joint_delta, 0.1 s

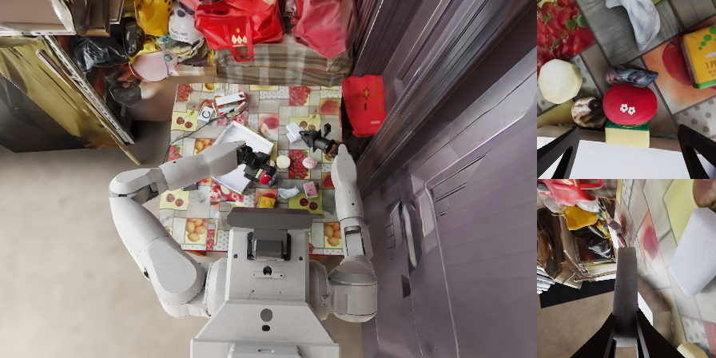R joints -16 -18 11 71 -112 -50 -13, 690 -145 103, 55 79 -27, -24 -16 -96, 15. L joints 63 43 -92 -100 5 20 55, 494 35 104, -6 -36 -93, -87 47 -13, 88. Camera 21 -1 1416, 32 1 -95, 2 -100 0

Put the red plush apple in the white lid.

R492493500485493503502494 L480493519511477486512501
